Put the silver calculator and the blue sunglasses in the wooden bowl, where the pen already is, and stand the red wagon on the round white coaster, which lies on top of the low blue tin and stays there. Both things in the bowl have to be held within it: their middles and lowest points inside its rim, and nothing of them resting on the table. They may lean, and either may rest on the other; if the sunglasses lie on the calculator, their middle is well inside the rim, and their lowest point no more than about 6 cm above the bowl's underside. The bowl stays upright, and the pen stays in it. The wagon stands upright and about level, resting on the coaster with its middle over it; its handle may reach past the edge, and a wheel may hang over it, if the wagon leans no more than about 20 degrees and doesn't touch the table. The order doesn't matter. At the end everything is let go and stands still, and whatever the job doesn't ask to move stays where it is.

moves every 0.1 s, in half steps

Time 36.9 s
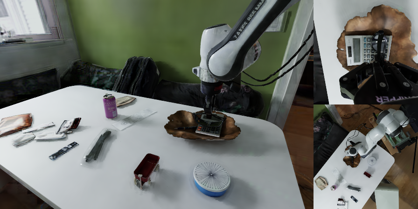C525 R554588398509599510455513412007e602448319

R489520506
R489516506
R489510508
R487508506495504503493
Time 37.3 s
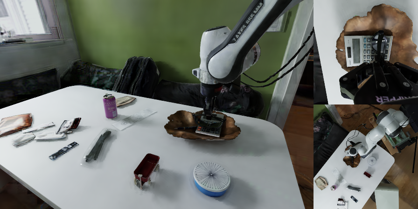C525 R554590398509599510455514412007e601449320

R487508506495504503493
R489510505
R493508505
R495506503
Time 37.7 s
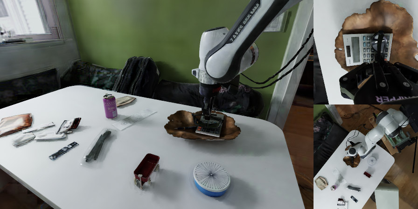C525 R553591399508599509453512413007e601450321

hold
hold
R503498496
R503498494
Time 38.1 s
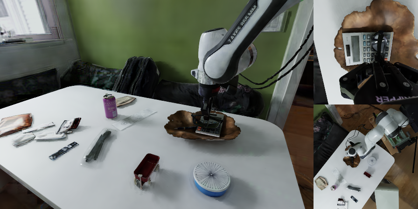C525 R552591399508599509453512412007e601450322

R505498497
R503498496
R502498498
hold
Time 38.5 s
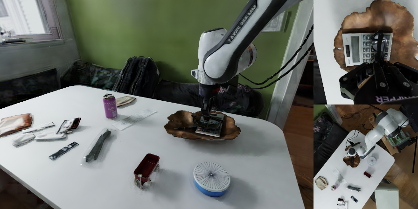C525 R552591399508599508454511412007e601450322

hold
hold
R502496498500500500531
R502496498500500500531
R502480498500500500530
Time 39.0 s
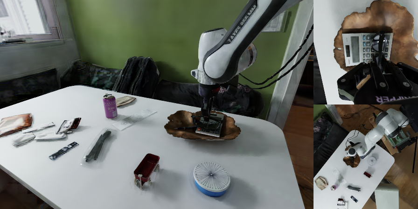C525 R552591399508599508454511412022e601450321

R502464498500500500521
R502448500500500500512
R504436501
R494422489502506498500
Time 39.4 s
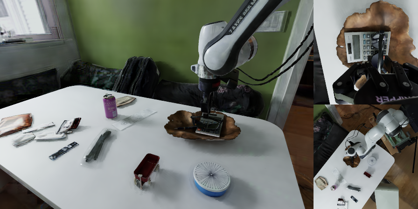C525 R552585399507599507453510412039e603448320

R483412475502514498500
R462436456502528498500
R446462440504540501500
R455488449504534499500
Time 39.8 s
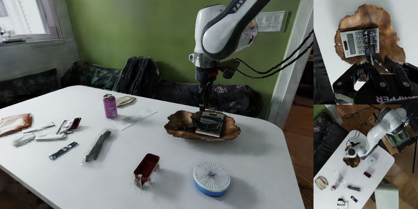C525 R545575394506600506443508418039e606444316

R453506449504538499500
R451512450504544499500
R461512464504538499500
R451514461502542498540
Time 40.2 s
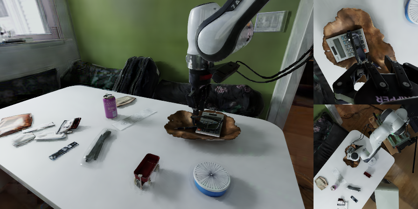C525 R538575385506600504429508430040e604444313

R444518457502546498540
R454516469504538499540
R447518464504540499537
R441520459504546501528
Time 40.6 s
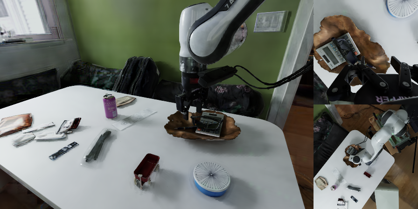C525 R530576378506600503417506444072e601445311

R456518471504538499519
R448520466504542499510
R443520459504548499500
R456518471504538499500
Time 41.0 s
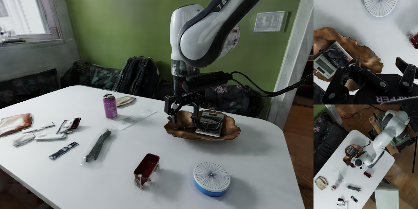C525 R523578372505600501408505462087e598447308

R449518464504540499500
R443520461504546501500
R456518471504538499500
R448520466504540499500
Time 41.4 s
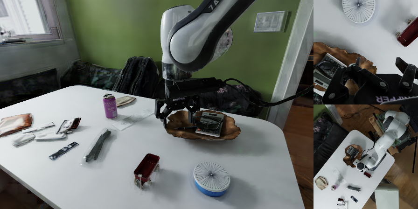C525 R515579365504600500402504479087e595449306

R443520459504546499500
R456518471504538499500
R449520464504540499500
R441522461504546501500
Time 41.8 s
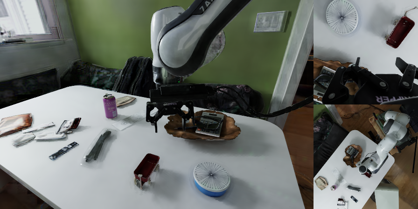C525 R508580358503600499400502498087e592452303

R454518471504538499500
R447520464504540499500
R445520462504542499500
R450520469504538499500
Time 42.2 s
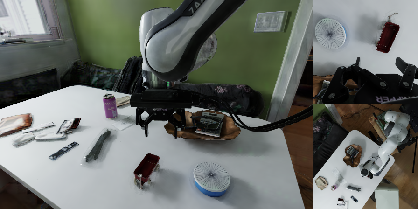C525 R500581352501600498401501516087e589455301

R452520471504536499500
R457520476506532499500
R462518480506530499500
R468518483505526497500
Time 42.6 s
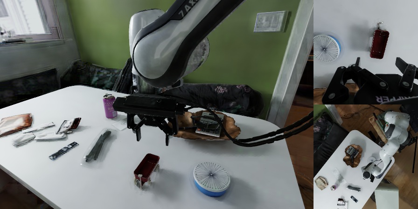C525 R494582347500600498404501529087e586457298

R474516486505522497500
R481514493505516497500
R482514495506514499500
R484514496504514499500
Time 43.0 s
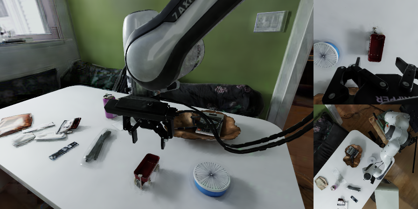C525 R492582345500600497406501535087e585459297

R483514493504516499500
R483514491504516499500
R485516492507514497500
R489514494507512497500
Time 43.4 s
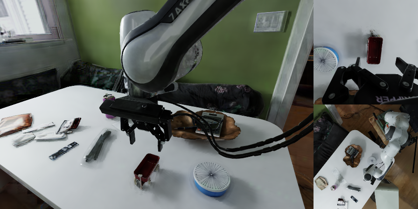C525 R490583343499600497408500540087e584460297

R492514499505508497500
R496512501505506497500
R497512506505506497500
R497512504505506497500
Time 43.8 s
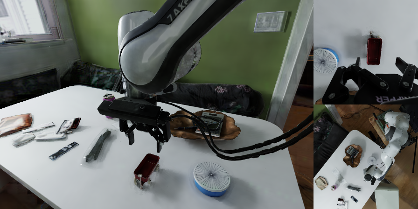C525 R489583343499600498409500540087e584461296

R497512504505506497500
R498512502504504499500
R498508500
R498504500
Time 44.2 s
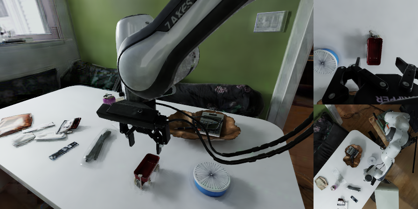C525 R489584343501600499409501542087e583462295

hold
R497498504
R499498504
hold
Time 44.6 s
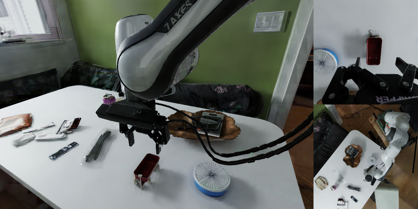C525 R489584343501600500409501543087e582462295

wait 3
R500522498
R503544496
R503558496
R503564496
